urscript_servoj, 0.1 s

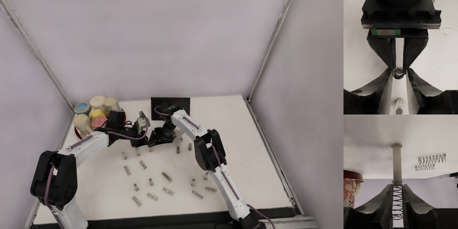R joints 29 147 135 -71 -30 106, 401 56 64, -16 50 -85, -96 -27 3, 14. L joints -18 106 73 -13 44 35, 397 71 107, 22 -81 -55, -96 -28 2, 21. Camera -105 -46 859, 66 -1 -75, -5 -100 -3
servoj([0.5115, 2.5620, 2.3478, -1.2455, -0.5263, 1.8488]) # right
rq_move(213) # right
servoj([-0.3131, 1.8475, 1.2760, -0.2322, 0.7689, 0.6176]) # left
rq_move(192) # left

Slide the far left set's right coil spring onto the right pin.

servoj([0.5122, 2.5689, 2.3622, -1.2605, -0.5216, 1.8505]) # right
rq_move(255) # right
servoj([-0.3141, 1.8518, 1.2770, -0.2376, 0.7590, 0.6219]) # left
rq_move(194) # left
